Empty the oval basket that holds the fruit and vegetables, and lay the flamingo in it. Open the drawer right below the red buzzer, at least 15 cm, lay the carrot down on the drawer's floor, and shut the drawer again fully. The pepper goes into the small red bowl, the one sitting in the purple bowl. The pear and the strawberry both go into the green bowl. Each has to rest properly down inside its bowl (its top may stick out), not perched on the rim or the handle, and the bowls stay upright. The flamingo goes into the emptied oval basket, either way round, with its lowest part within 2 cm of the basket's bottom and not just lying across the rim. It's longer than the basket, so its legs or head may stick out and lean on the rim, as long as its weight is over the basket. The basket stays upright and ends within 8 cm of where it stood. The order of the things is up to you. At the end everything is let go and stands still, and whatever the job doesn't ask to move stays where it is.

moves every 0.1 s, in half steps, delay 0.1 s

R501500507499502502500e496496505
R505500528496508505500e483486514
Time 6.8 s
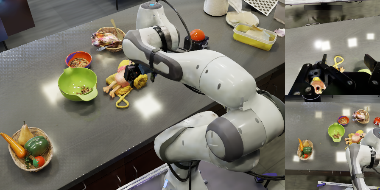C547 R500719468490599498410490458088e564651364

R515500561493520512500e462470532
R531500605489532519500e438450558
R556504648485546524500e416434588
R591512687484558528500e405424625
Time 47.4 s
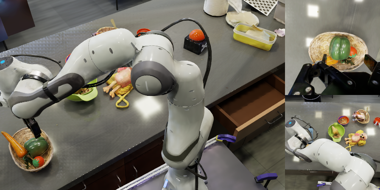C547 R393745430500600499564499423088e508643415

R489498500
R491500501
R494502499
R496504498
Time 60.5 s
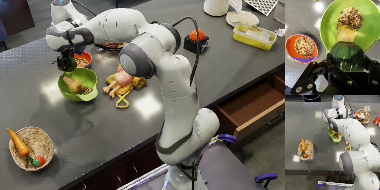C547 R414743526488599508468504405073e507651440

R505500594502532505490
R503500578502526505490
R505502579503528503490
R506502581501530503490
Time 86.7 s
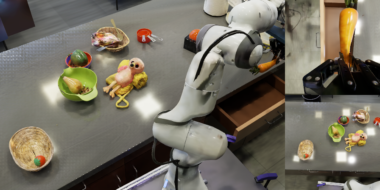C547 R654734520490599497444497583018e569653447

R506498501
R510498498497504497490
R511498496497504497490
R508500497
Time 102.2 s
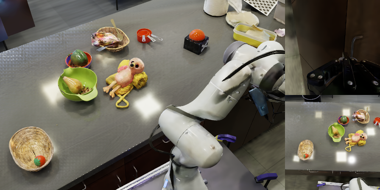C547 R643810533466577554458437565000e595676449

R490508522
R491504520
R492500518
R494498515
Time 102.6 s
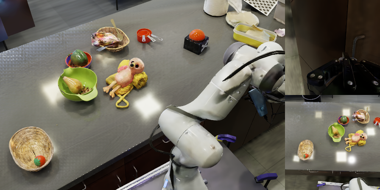C547 R643812534466577554459436565000e596678450

R494496515
R494494513
R494494513
R494494513
R508488492493500497540
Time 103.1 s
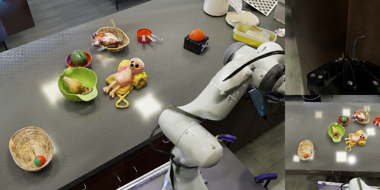C547 R643812535466577554459436565000e596678450

R522482470484500491540
R534454451473500482540
R543424436462500477540
R537388440454502471531
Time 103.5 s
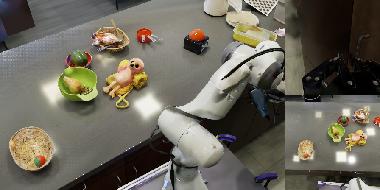C547 R646812532469581549455442568024e593677451

R525366443451504468523
R505360448449504467514
R491362450449506467505
R476364455454506471500
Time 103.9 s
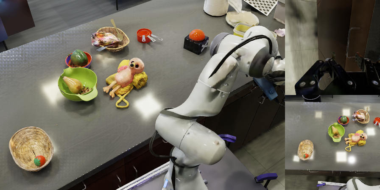C547 R651793529482594530446466577052e582666452

R466366457456504475500
R454366465465502480500
R445366470470498483500
R438364478477494488500
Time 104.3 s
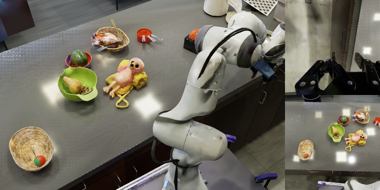C547 R646773530495599511442488580052e569656451

R437364479481490489500
R435364483487484494500
R440364487491478496500
R444364489493474497500
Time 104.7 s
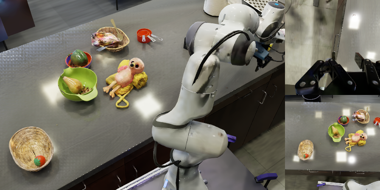C547 R635752533499600505434496575052e560649445

R445364491493470497500
R466406488494478498500
R486446481494486498500
R507484475494494498500
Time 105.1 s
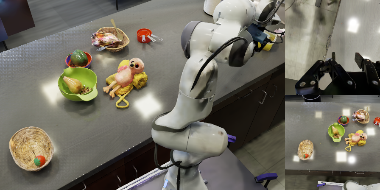C547 R625734536499600504425496566052e556645438

R515504471493498497500
R516508472493498497500
R516508474493498497500
R514506478
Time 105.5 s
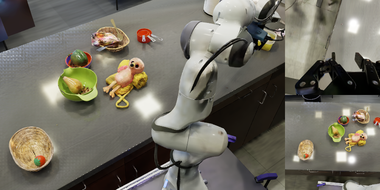C547 R625732535499600503424497565052e556644437

R512504483
R507502490
R502500496
hold
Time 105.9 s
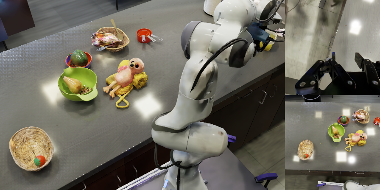C547 R627733533500600501424499565052e556644437

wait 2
R488500508e496498498
R456502527500494500500e488498502
R405504555500486500500e478498506
R339508585500478500500e463498510
R272512604500470500500e449498513
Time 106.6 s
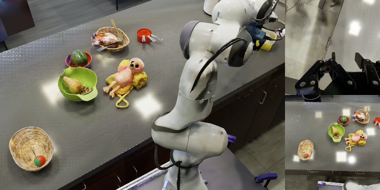C547 R620733537499600501421499561052e554644438

R211516610500464500500e434496511
R282512576501476498500e450496505
R252512561501472498500e444494500
R211514543503464499500e438494493
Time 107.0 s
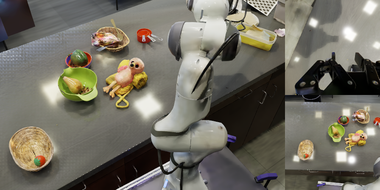C547 R581736552498600499411499545052e546644441

R274510529504474500500e452494490
R208512511505466498500e440492483
R157514476505458498500e430492474
R235510473505468498500e448492475
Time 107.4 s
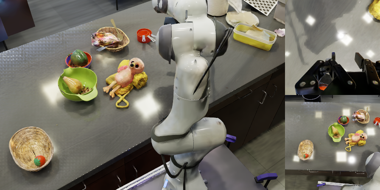C547 R539738557498600498403499526052e537644441

R187512433507462499500e438492467
R301508447506478501500e462492473
R244510402506468501500e453492462
R190512345506458501500e443492451
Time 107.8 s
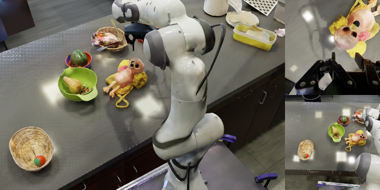C547 R494740548499600498400499505052e527644438

R252510369506466501500e455492457
R223512313506460501500e451492446
R332506373506476502500e473494462
R305508320506468502500e470492452
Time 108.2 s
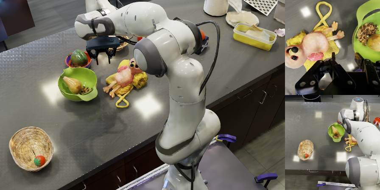C547 R451742525500600498402499482052e519643432

R288510260506460502500e467492440
R334508304506468502500e476494450
R330508257506464502500e476492440
R351508233505462504500e481492437
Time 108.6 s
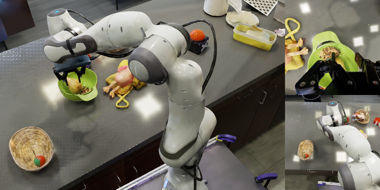C547 R421744492500600498408500462052e513643425

R398506301505472504500e490492452
R409506276505472504500e494492447
R428506273505470504500e499492447
R439506258504470506500e500492445
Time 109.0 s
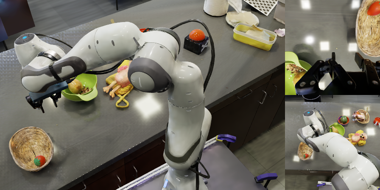C547 R403745456501600498417500444052e510643417

R454506269504472506500e503492447
R474504312504478506500e507494457
R488502382504488506500e510494472
R496498448502496505500e510494487
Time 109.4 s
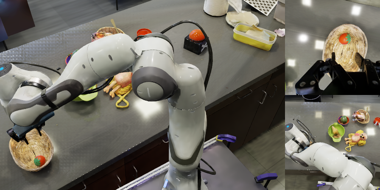C547 R396746421501600499428500431052e508642410

R498498488502502505500
R498498506502506505500
R498498506502506505500
R498498504502506505500
R497498503500506504500
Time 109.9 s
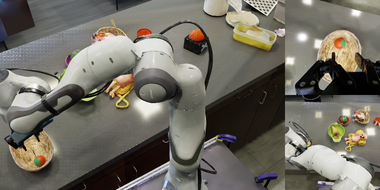C547 R396746417501600500430500429052e509642409

R499498502500504504500
hold
hold
hold
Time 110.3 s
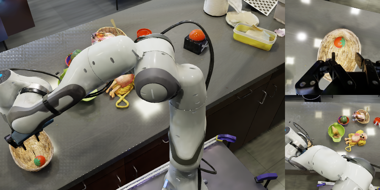C547 R395746417499600500428499430052e509642409

hold
hold
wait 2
R498524499500496500500
R499546502500494500500
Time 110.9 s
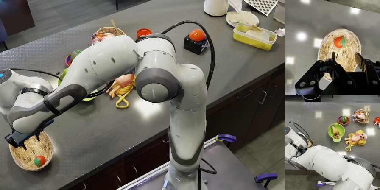C547 R396746417498600500428499431052e510642409

R499574502500490500500
R498594504498486499500
R496602505499482497500
R493586506501484498500
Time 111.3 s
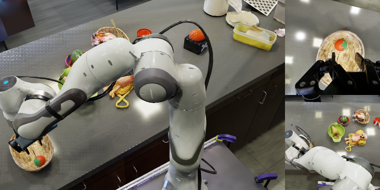C547 R397755417498600500430498429052e508642409

R491574507501488498500
R489562504500490500500
R489554504500492500500
R491548505500494500500
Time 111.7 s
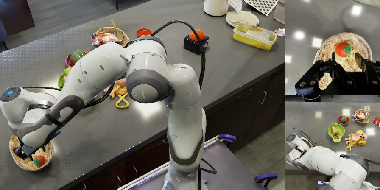C547 R397765417498600500432499427052e504644410

R491544505501494498500
R491538505
R491532505
R491530505
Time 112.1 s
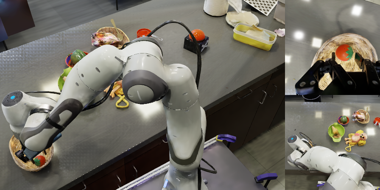C547 R397770417498600500433499426052e501646411

R491530505
R492530503
R492526503
R492520503
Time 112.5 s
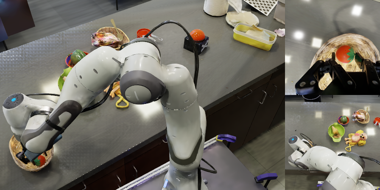C547 R397773417498600500433499426052e500647412

R492514503
R492510503
R492510503
R492510503
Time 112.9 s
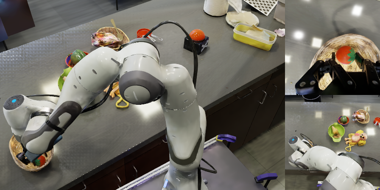C547 R397774417498600500433499426052e499647412

R493508501
R493504501
R493500501
R494498499
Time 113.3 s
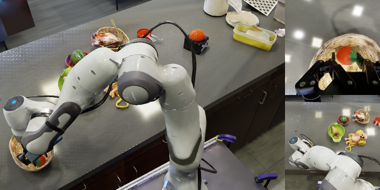C547 R396776418499600500434499425052e498648412

R496498498
hold
hold
R503498497
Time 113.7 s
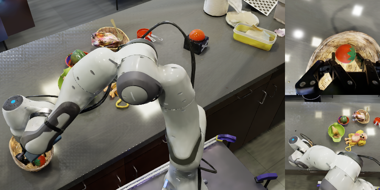C547 R395776418498600500434499425052e497648412

R503498497
R504498500
R504498500
R504498502
R504498500
R504498500
R504498500
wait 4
R500498500500500500460
R500498500500500500460
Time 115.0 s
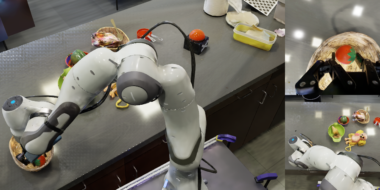C547 R396776418499600500434499425050e497648412

R500498500500500500460
R500498500500500500460
R500498500500500500460
R500498500500500500460
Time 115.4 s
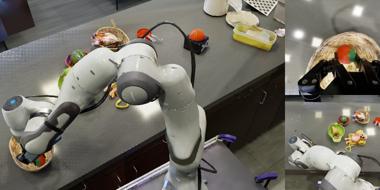C547 R395776418499600500434499425040e498648412

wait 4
R503478499
R503456499
R501412498
R501376498
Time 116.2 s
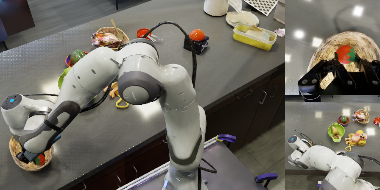C547 R396772418499600501434500425040e499647412

R500350496
R501340492
R502388490
R502440490
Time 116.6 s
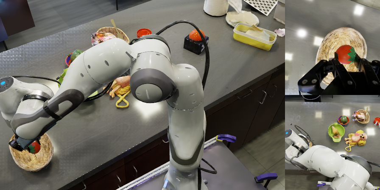C547 R395751419499600502434501425040e507643410

R500488489
R498514490
R497518492
R496514494
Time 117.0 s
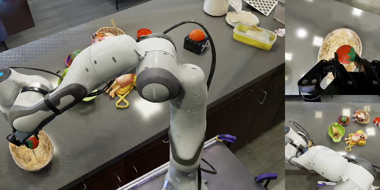C547 R396745418499600501434500425040e510641409

R494506498
R493500501
R492496503
R492494503
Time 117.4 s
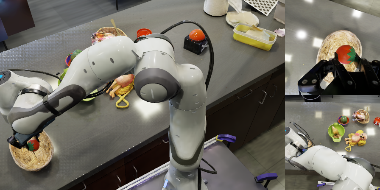C547 R396747417500600500435500424040e509642409

R494494504
R495496502
hold
hold
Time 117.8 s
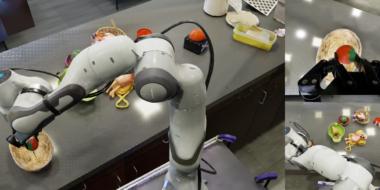C547 R395747418499600500434499425040e509642409

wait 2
R509500519
R516500538
R525500563
R534500582
R544500591
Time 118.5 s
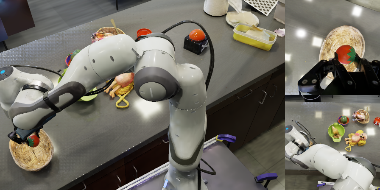C547 R396747423499600500435499424040e510642410

R550500591
R552498588
R550496585
R551496583
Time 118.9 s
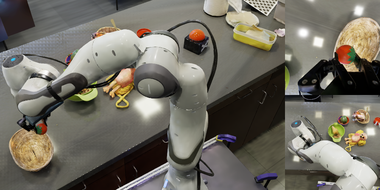C547 R400747438499600500434499425040e511641413

R550498585
R551498583
R550500585
R549500584
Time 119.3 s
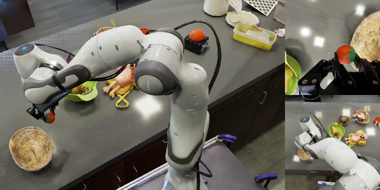C547 R406747452499600500434499425040e513641415

R548498582
R547498583
R547498583
R545498583
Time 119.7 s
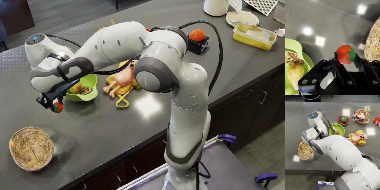C547 R412747465499600500434499425040e515641417

R542498584
R540498585
R537498586
R534500589
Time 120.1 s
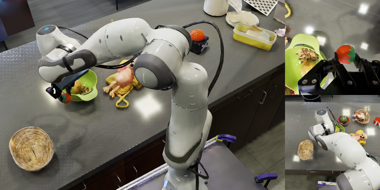C547 R418746478499600500434499425040e516641419

R531504590
R528508591
R527520590
R527528590498498499490
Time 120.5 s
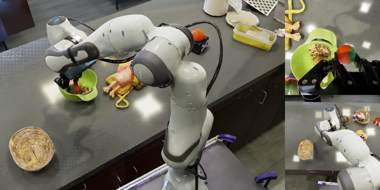C547 R424746492498600500434499425040e516641422

R524536586
R520552580
R515566572
R511572561
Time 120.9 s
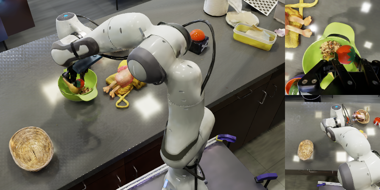C547 R429751504498600500435498424040e513644427

R505558544
R503552529
R498544519
R498540514
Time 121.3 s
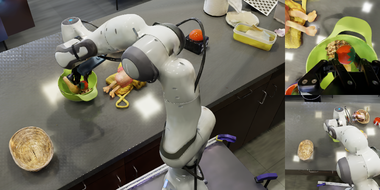C547 R430760509498600499435498424040e509647432

R499538513
R502534512
R502530510
R502526510
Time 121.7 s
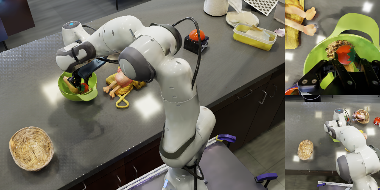C547 R430765511498600499435498424040e507648433

R503524508
R503524508
R503522508
R504518506
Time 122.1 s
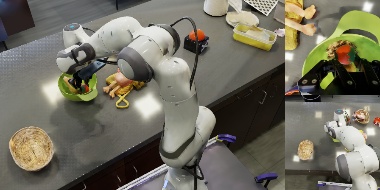C547 R430768511498600499435498424040e506649434

R505512504
R503508503
R503504503
R503504503
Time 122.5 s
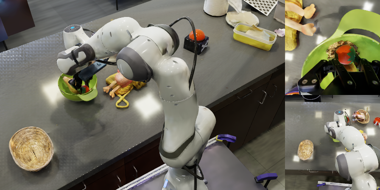C547 R430770512498600499435498424040e505650435

R503504503
R503504503
R502504501
hold
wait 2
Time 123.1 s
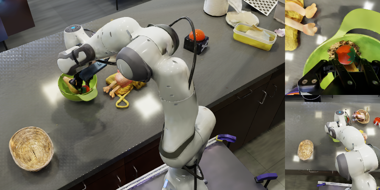C547 R430770512498600499435498424040e505650435

hold
hold
hold
hold
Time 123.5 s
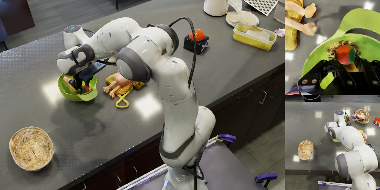C547 R430770512498600500435499424040e505650435

hold
hold
R503500499500500500514
R501498498500500500514
R501498498500500500514
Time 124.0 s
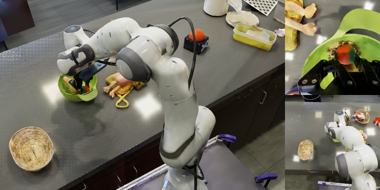C547 R430770512498600500435499424043e505650435

R500498500500500500508
hold
hold
hold
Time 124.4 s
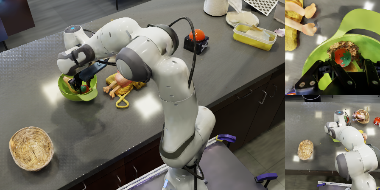C547 R430770512498600500435499424054e505650435

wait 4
R500478500
R500456500
R501418498500504500500
R503388497501510498500
R508382497499524497500
R511390496500538496500
